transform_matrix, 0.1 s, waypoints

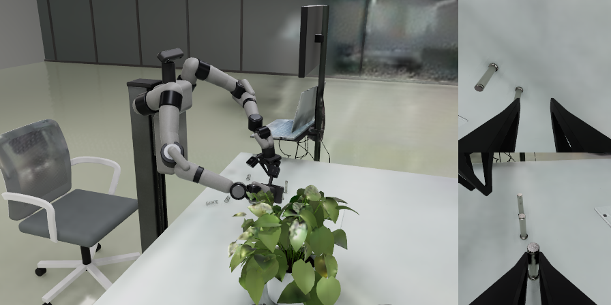R 521 -106 74, 18 92 -35, 98 -19 1, 11. L 454 32 95, 12 10 -99, -77 64 -3, 33. Camera 851 -1664 828, -31 89 -34, 94 33 0
right matrix: 0.055 0.982 0.180 0.521 0.350 -0.188 0.918 -0.106 0.935 0.013 -0.354 0.074; gripper: 0.011
left matrix: -0.625 -0.771 0.118 0.454 -0.766 0.636 0.096 0.032 -0.149 -0.031 -0.988 0.095; gripper: 0.033

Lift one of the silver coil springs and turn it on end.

right matrix: 0.063 0.983 0.171 0.515 0.301 -0.182 0.936 -0.096 0.951 -0.008 -0.308 0.063; gripper: 0.000
left matrix: -0.587 -0.803 0.106 0.444 -0.798 0.595 0.097 0.047 -0.141 -0.027 -0.990 0.094; gripper: 0.034
